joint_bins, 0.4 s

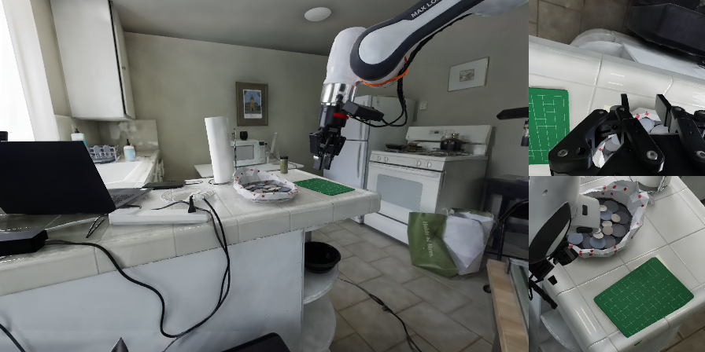R joints 1 -8 9 -129 4 131 18, 530 109 127, 16 9 -98, 18 98 11, 38. Camera 230 694 237, 65 -73 -21, -75 -67 -2

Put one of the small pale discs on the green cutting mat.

127 156 127 167 119 114 144 110
